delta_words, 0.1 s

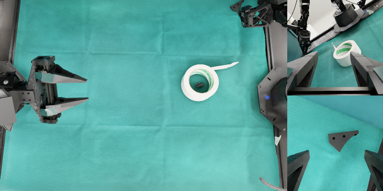R 359 738 445, -26 72 64, 92 -1 39, 72. L -129 570 126, 100 0 -2, -2 56 -83, 40. Camera 814, 2 98 20, 100 -2 0

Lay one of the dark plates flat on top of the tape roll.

R right 2 down 2 away 2 cw 1 open 1 L right 0 tipaway 0 open 1
